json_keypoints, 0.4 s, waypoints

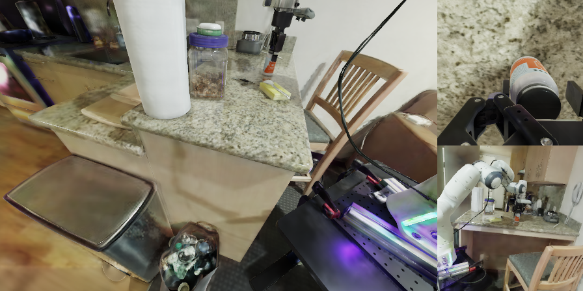R 690 -32 74, -1 0 -100, -85 52 1, 64. Camera 100 570 238, 64 -38 -66, -47 -88 6
{"arm": {"points": [691.2, -32.2, 193.5, 725.8, -54.1, 73.1, 654.1, -10.2, 73.9]}}

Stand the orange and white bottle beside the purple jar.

{"arm": {"points": [691.4, -25.5, 215.8, 704.5, -33.7, 95.7, 677.8, -16.7, 95.8]}}
